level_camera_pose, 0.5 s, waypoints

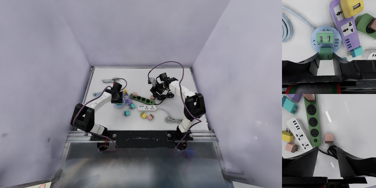R 132 835 512, -51 83 21, 42 2 91, 59. L -200 877 445, -2 92 39, 100 1 2, 41. Camera 944, 0 86 52, 100 0 0
R533709378449583521542502591059 L450719361498592539600501502041

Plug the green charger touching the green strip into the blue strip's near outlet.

R532720380448582523541501591058 L450717360498592538600501502067
